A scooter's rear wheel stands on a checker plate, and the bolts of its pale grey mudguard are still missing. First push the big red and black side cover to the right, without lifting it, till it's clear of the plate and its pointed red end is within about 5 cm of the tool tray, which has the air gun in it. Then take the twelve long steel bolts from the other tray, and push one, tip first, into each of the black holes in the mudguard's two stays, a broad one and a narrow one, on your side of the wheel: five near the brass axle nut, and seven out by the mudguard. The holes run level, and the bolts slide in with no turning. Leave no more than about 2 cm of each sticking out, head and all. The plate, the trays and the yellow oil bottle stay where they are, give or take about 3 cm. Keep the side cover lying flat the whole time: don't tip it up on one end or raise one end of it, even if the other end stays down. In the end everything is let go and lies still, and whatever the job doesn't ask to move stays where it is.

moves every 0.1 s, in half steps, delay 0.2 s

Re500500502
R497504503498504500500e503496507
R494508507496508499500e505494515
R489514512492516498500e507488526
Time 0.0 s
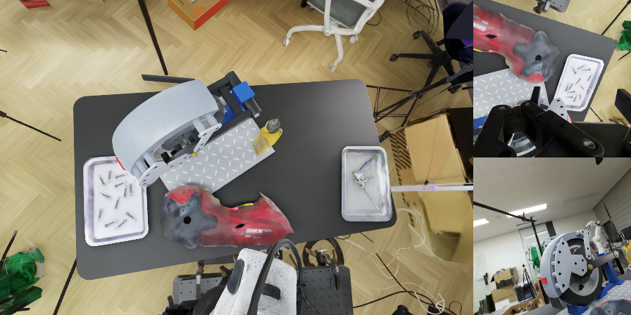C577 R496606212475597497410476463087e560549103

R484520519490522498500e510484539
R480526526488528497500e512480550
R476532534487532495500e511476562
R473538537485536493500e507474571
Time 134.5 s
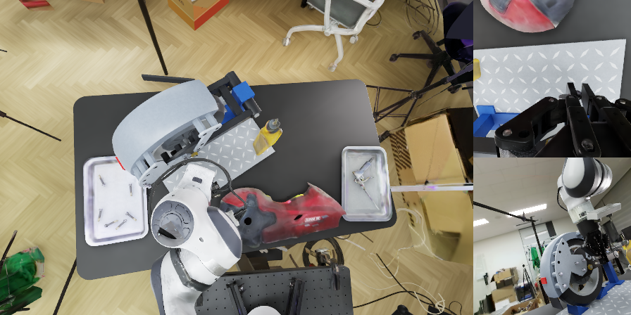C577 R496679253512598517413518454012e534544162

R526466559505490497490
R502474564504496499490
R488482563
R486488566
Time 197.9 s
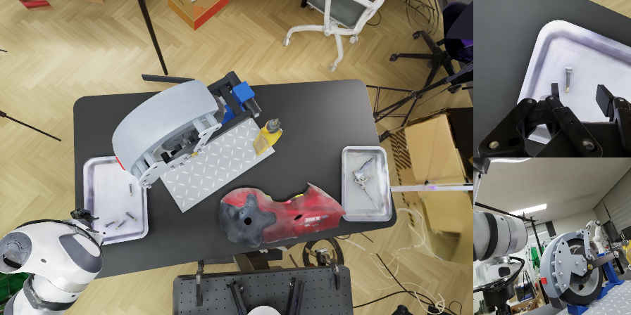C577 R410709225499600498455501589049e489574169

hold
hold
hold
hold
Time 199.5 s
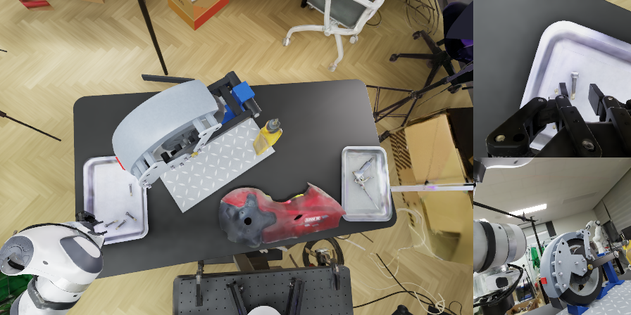C577 R410715223502600499456501590031e486578168

R482530500
R482524500
R484518501
R484518499
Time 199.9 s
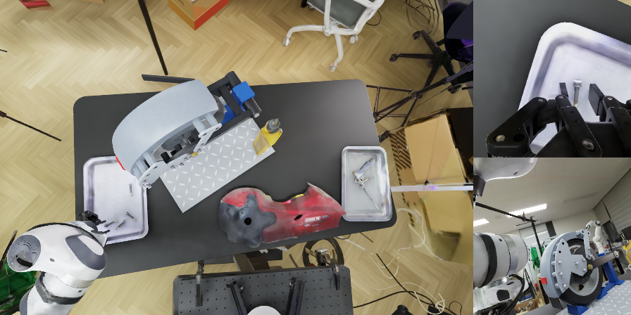C577 R410721223502600500455501589031e483582169

R486518499
R486516499
R486514499
R486514499
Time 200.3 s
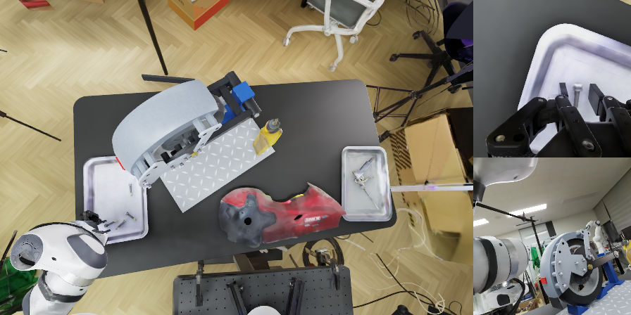C577 R409724223502600500455501589031e483583169

R486510499
R488508497
R488506497
R488504497
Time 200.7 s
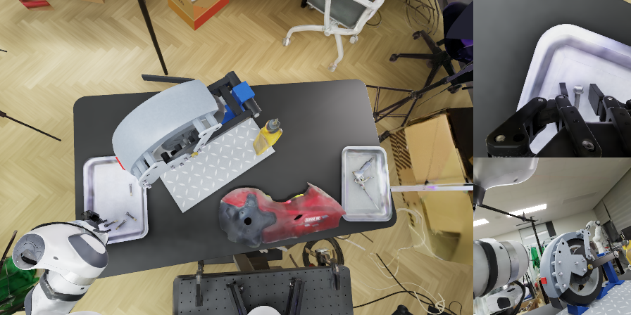C577 R409725223502600500455501589031e482585169

R488504497
R488502497
R492502498
R496502501
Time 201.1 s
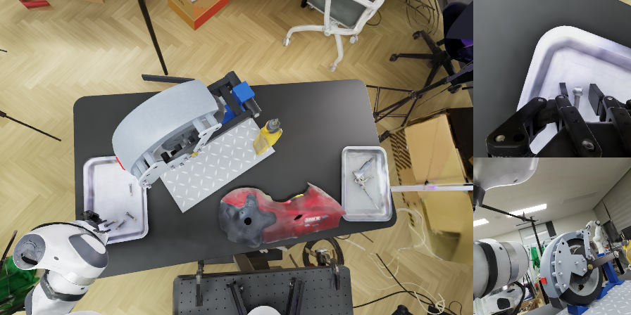C577 R409725223501600500455501589031e482585170

hold
hold
hold
hold
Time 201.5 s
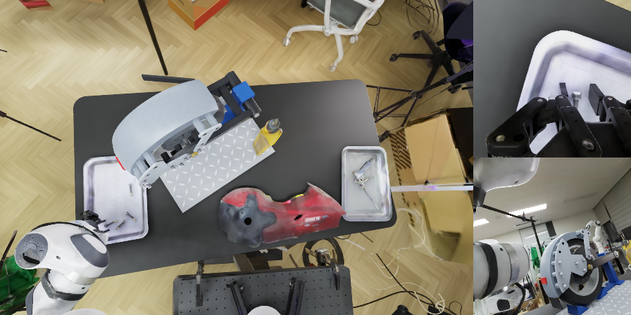C577 R408726223500600500456500590031e482585170

hold
hold
hold
hold
